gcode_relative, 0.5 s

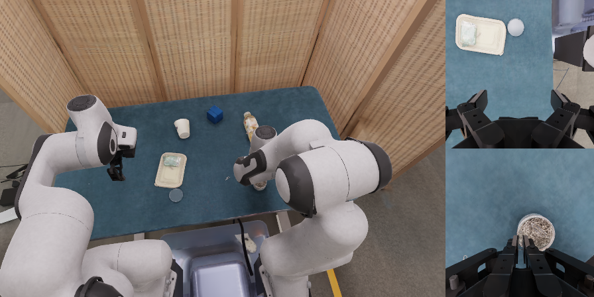R 370 -188 68, -1 0 -100, -68 -73 1, 6. L 320 304 308, -1 0 -100, -100 0 1, 85. Camera -136 -11 1129, 53 -3 -85, -7 -100 0

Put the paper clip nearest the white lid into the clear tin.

T1 G91 G1 X-5.8 Y-8.9 Z-9.5 A-0.1 B0.1 C-1.3 S0.1
